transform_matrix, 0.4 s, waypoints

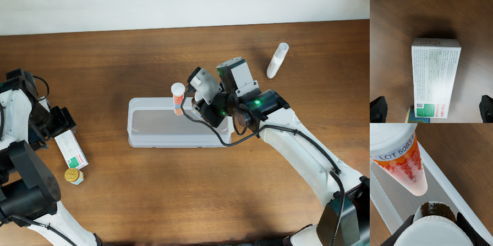R 380 -21 173, 40 49 -78, 78 -63 0, 33. L 343 381 76, -7 -5 -100, 52 -85 1, 78. Camera 42 34 909, 36 -2 -93, -5 -100 0
right matrix: 0.488 0.778 0.396 0.380 0.605 -0.628 0.489 -0.021 0.629 0.001 -0.777 0.173; gripper: 0.033
left matrix: 0.848 0.525 -0.075 0.343 0.522 -0.851 -0.054 0.381 -0.092 0.007 -0.996 0.076; gripper: 0.078

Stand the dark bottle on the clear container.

right matrix: 0.493 0.778 0.389 0.384 0.607 -0.628 0.487 -0.020 0.623 -0.004 -0.782 0.157; gripper: 0.029
left matrix: 0.844 0.524 -0.112 0.330 0.519 -0.852 -0.069 0.373 -0.131 0.001 -0.991 0.022; gripper: 0.079
